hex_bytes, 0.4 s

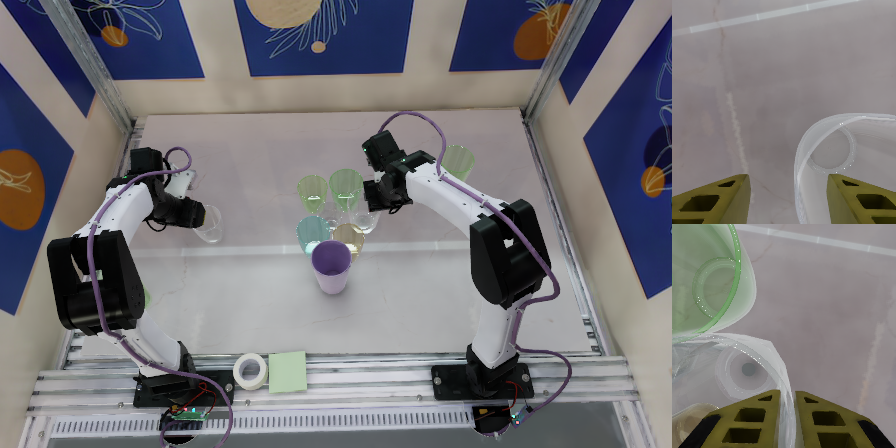R 90 851 571, -11 92 37, 98 4 18, 6. L -359 868 541, 10 93 36, 99 -4 -16, 37. Camera 948, -1 86 51, 100 2 0

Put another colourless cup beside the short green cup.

7FC7FE8067EE7FC7FCFFF7F97FD81C80080080097E
